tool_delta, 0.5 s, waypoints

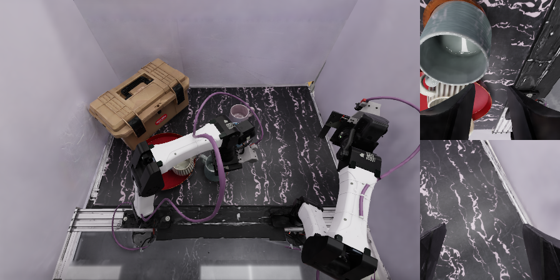R 457 600 382, 39 47 79, 90 0 -45, 91. L 12 705 289, 6 99 -8, 17 -9 -98, 37. Camera 852, -2 86 51, 100 3 0

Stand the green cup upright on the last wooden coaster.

R501500499499500500500 L461524418511532504533
